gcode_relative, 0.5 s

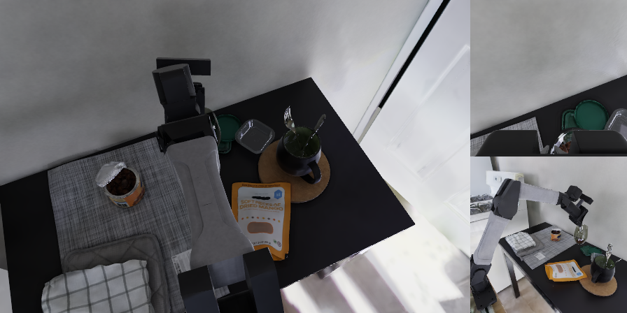R 578 -59 177, 77 -16 -62, -30 -95 -12, 5. Camera 152 -6 780, 44 -18 -88, -37 -93 0

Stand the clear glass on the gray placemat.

G91 G1 X18.7 Y62.2 Z-29.6 A0.5 B2.6 C6.9 S0.0
